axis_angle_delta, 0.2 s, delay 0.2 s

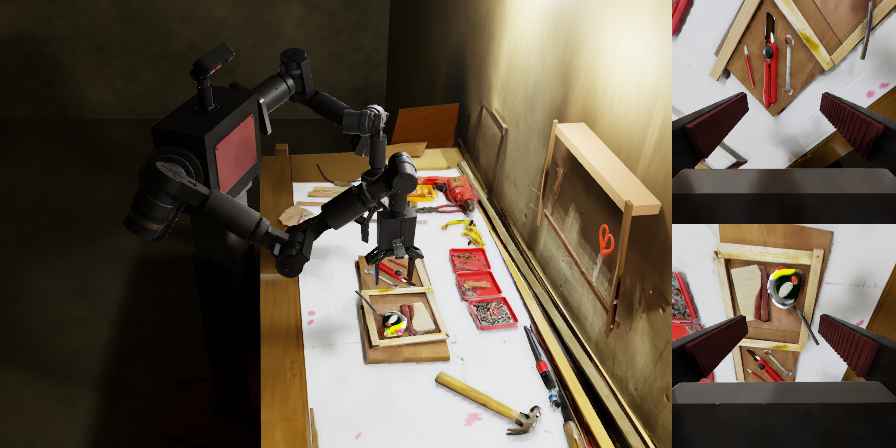R 544 -152 156, 0 0 -100, -86 -51 0, 85. L 438 30 161, 1 0 -100, -39 -92 0, 85. Camera 862 -1473 1265, -28 78 -56, 94 34 0

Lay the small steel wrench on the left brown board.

done
